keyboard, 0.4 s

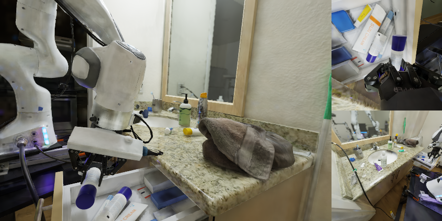R -179 248 397, -29 95 12, -93 -25 -27, 37. Camera 208, 1 14 99, 100 -6 0

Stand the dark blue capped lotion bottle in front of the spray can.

> r50 s1 x36
